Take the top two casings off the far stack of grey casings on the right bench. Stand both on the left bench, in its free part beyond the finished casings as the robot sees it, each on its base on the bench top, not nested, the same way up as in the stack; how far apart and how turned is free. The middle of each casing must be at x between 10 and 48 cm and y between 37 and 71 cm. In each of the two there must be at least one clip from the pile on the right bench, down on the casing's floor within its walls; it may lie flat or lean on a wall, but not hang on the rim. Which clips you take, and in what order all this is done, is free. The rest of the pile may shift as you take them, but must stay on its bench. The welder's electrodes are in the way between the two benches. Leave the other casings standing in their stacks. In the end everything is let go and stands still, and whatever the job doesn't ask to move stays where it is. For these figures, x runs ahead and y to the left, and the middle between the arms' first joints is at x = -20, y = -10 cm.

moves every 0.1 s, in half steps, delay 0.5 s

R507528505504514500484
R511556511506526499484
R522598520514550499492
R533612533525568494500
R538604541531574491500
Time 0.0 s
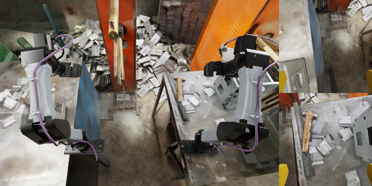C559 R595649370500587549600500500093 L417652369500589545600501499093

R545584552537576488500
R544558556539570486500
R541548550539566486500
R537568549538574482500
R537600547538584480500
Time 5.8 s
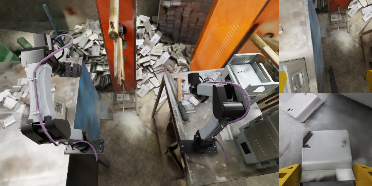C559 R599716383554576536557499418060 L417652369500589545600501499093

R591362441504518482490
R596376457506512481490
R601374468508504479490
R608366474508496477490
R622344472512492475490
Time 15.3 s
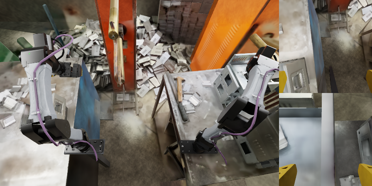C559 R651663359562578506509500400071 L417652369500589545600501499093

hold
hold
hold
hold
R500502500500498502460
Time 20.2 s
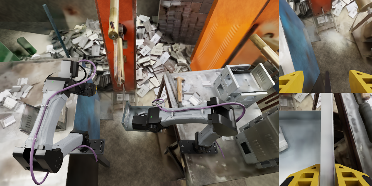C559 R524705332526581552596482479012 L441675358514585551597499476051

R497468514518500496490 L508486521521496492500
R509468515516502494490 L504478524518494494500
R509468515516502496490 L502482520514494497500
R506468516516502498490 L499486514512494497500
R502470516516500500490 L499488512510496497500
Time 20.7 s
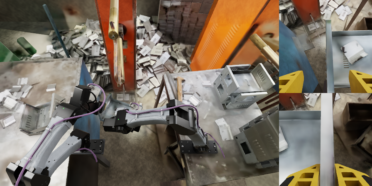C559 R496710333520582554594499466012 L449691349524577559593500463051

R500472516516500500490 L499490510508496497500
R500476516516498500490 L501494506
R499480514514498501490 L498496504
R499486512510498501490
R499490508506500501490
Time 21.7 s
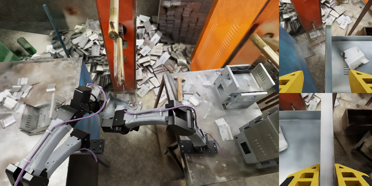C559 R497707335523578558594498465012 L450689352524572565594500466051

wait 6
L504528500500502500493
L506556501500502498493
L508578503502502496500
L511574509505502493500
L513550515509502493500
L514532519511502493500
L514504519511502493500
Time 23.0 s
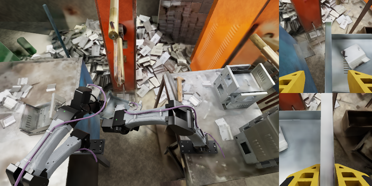C559 R497707335523577559594499465012 L450692351523573565594500466046

L514492517509502493500
L511486513507502493500
L509488509506502495500
L509492505504502496500
L508494503
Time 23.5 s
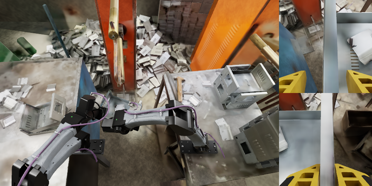C559 R497706335523577559594499465012 L449708351523574564594500466044

L506496501502502496460
L506498499500502498460
L506500499500502498478
L500500500500498498489
L500498500500498498488
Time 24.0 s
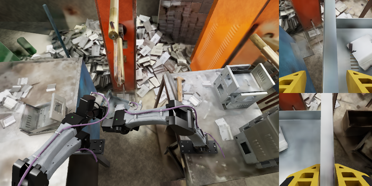C559 R497706335523577559594499465012 L450707352524571566594500466044

L500498500500498498488
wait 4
R500502500500500498539
R500502500500500498539
R500504498498498498527
R503518494493496493500 L505482512506500497490
R505526491491496489500 L508474517512500495490
R505526491491496489500 L508474517512502495490
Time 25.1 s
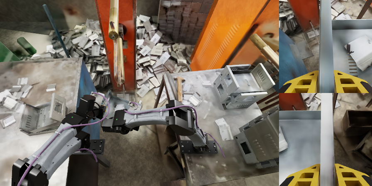C559 R497706335522577560594501465022 L451707352525571566593499464012

R505524491491498491500 L508474517512502495490
R505494491491498491500 L508474517512502495490
R505464493493498491500 L510474517512502495490
R523430512493498491527 L509476515510502495490
R545410532495498490527 L507480511508502497490
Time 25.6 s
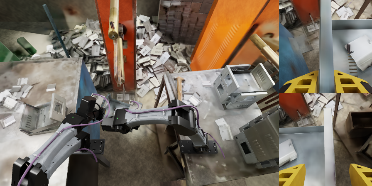C559 R496703336520576562593505464050 L450710350523575562594499465012

R589420566493498491514 L505484508
R616422601493500495500 L504488504
R638438619493500495500 L486474519502512500490
R630458622496500496500 L465460535502522500490
R619484613498504498500 L437442560500534500490
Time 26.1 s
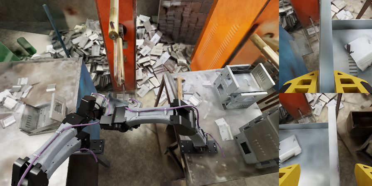C559 R496697336520577561594503466076 L450709351525573564594499465012

R615498609500510498500 L430436569498552502490
R612514600504522500500 L430442569494566499490
R609522590506530499500 L435450560491572495490
R591524570510530501500 L436466546489562489490
R576522557512530501500 L437478536486552483490
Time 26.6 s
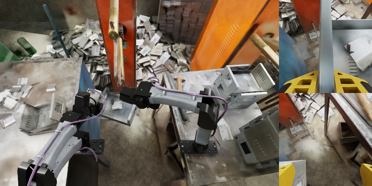C559 R522684359526578557591500459076 L441700360523569568595500468012

R582526556514538499500 L442500524482534478490
R594532563516546494500 L449516515477522472490
R624548574515562491500 L470528499475512466490
R640564581513570489500 L487536489472504462490
R647566584513574491500 L479542492474494460490
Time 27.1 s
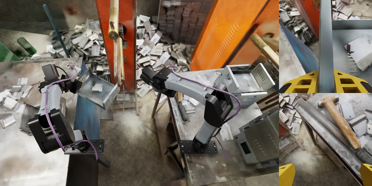C559 R545689375539578549581497441076 L412684385528570566585514449012

R645554589515574492500 L462544502474486458490
R640544595519574492500 L429552517476470458490
R642542593519574492500 L408558525478458458490
R640548575511568489500 L398566530480448460490
R638552555505562489500 L389572535482440464490
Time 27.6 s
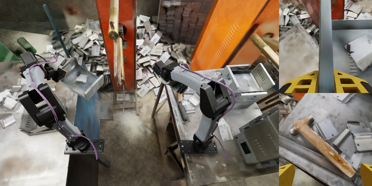C559 R570699387559574531553493415076 L392681397525570567584518449012

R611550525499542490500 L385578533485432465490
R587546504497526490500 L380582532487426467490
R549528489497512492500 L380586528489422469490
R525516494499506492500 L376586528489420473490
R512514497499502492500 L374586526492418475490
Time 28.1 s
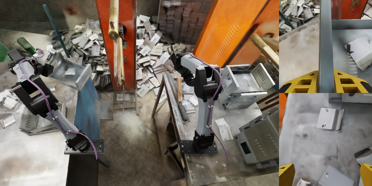C559 R595709406569572509513500401076 L369685407514569571594513469012

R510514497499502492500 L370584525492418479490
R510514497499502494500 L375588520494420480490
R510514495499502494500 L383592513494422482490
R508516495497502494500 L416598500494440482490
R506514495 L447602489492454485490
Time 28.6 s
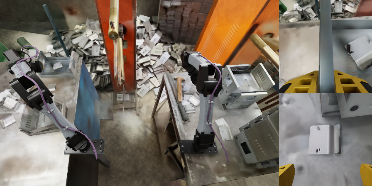C559 R608714408570571498498500400076 L340695419484569571598506517012

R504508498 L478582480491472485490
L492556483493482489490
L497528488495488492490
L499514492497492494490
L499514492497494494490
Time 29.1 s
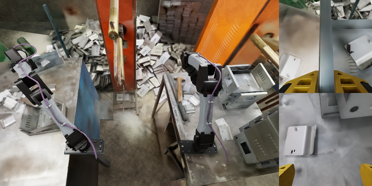C559 R609716407572569497498499400076 L318708425460569560584502553012

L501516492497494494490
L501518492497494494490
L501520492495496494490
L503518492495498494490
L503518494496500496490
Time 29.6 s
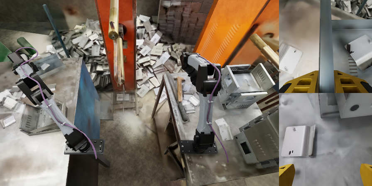C559 R609716407572569497497499400076 L317713424459571557582501558012

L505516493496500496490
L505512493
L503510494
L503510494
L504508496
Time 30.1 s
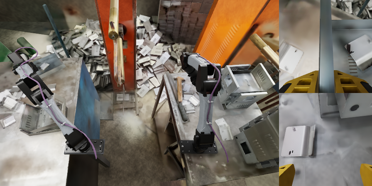C559 R609716407572569497497499400076 L317713424458571556580500560012

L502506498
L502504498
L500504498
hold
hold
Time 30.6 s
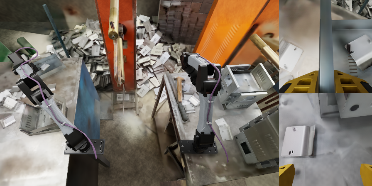C559 R609716407572569497497499400076 L317714424459573555580500560012

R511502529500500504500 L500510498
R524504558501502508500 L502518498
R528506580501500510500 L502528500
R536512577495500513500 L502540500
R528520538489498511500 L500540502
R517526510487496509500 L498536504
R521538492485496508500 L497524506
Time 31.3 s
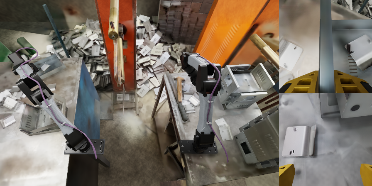C559 R609715411572569499497502400076 L317714423459573555580500560012

R529550493489496507500 L495516507504500504490
R536560495491496507500 L496518504
R536562499493496507500 L498518504
R527548509499496506500 L498518504
R515540515501496506500 L498518502
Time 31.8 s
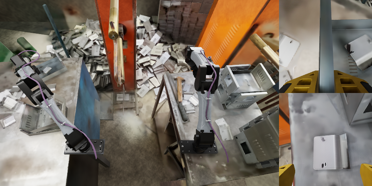C559 R615716421571571499495504400076 L318720422460575553580500560012

R505540510499496506500 L500518502
R499540506499496506500 L500516502
R498540502497496506500 L500516502502500502534
R496536504497496506500 L500516500500500500534
R499530506499496506500 L504518498498502498525
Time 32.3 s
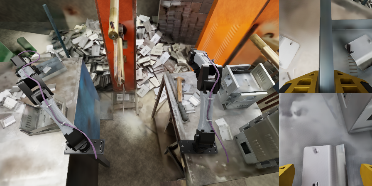C559 R622722419570571496494501400076 L318720423459574554580500560012

R499528506499496506500 L513532487489502493500
R496528504499496506500 L516538482487502491500
R497524506499496506500 L516536482487502493500
R499522506499498506500 L514534483487502493500
R499518506 L511524487489502495500
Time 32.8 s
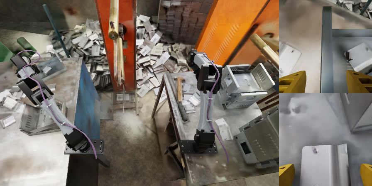C559 R622724419570571497495501400076 L315718425456568558579499561045

R499518506498498504471 L507514491492502497500
R499516506498498504471 L505510493494502499500
R498516504498500504485 L502506496
R498516502498500504489
R496516498498500504489
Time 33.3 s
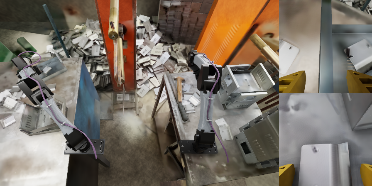C559 R622725419570571497495500400076 L317721424458571557579499561045

R496516496498502504489
R492488497 L498474502
R488462499 L498450502
R474426502500498500490 L496412502
R462394506499492492490 L495378507
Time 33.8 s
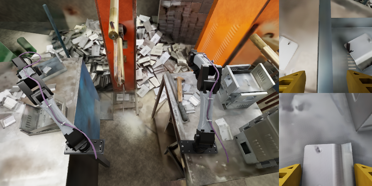C559 R622725420570571498497500400060 L318722423459573555580500560045

R441356516499480472490 L494374505504500504500
R420328528502468454490 L498384502
R415304512505460445490 L504420496
R427284491507456445490 L506450495
R465270453510462459490 L505474493
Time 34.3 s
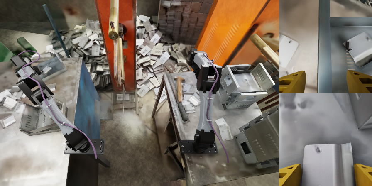C559 R621723422568574498497499400060 L318717423460574554580500560045

R496258438519470472490 L502470498
R520284436522480482490 L498466502504500504500
R522324440519486486490 L496462504507500505500
R527360427511488491490 L496464504507500505500
R534378410506490495490 L496466504507500505500
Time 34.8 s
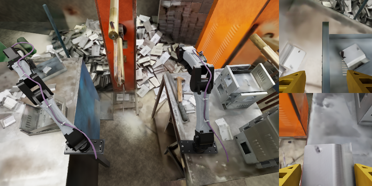C559 R601706423577563513523492403060 L317707423461575554580500560045

R545370383506488501490 L496466504507500505500
R553358366511486507490 L496466504507500505500
R564362351513482507490 L496468504505500506500
R568374351513480507490 L496470504505500506500
R565398361508480503490 L496474502504500504500
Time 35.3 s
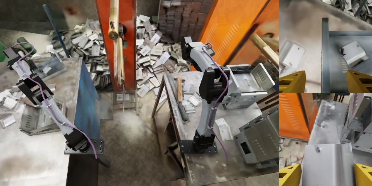C559 R604682411575562524535494406060 L318707423461575553580500560045

R560416374506480501490 L496482502
R547436399504480500490 L498490502
R535446420506482497490
R514454452508486495490
R501462474509490493490
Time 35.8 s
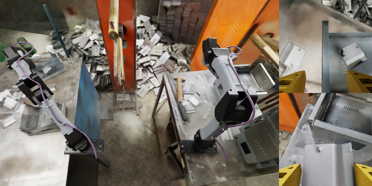C559 R617664383567569529542498409060 L318704423460574554580500560045

R496464484511494493490
R498464484513498493490
R500462482515500492490
R502462482515502491490
R502462484515504491490
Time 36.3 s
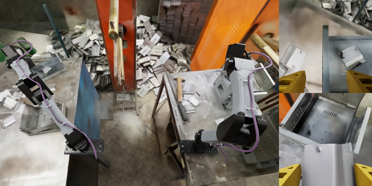C559 R624659370561572532550496413060 L317702423459573555580500560045

R503468488513504493490
R505478493509504493490
R506490497504504496490
R504496500
hold
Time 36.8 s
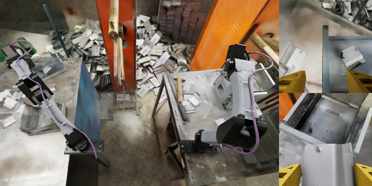C559 R624658369561571535552498415060 L317702423459573555580500560045

hold
hold
hold
hold
R522508516497500506490
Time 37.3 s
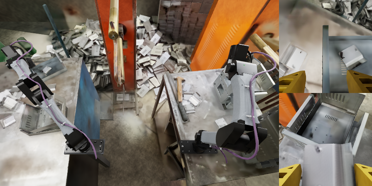C559 R624655368563568537551500414060 L317702423459573555580500560045

R541514530495502511490
R574522555490500519490
R592522576490494525490
R592522578493488527490
R581526569495482529490
R562526556495478527490
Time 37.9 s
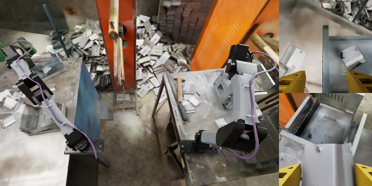C559 R627656369564570533548498412060 L317702423459573555580500560045

R551528549494478525490
R546554544491472527490
R546582542487468529490
R534606537487466529490
R522612536488464525490
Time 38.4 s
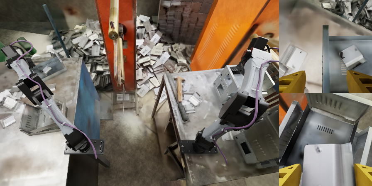C559 R649662380555580525544498410060 L317702423459573555580500560045

R505590536498468518490
R499576530501474514490
R496568524503480512490
R496564520503486510490
R496550517503488508490
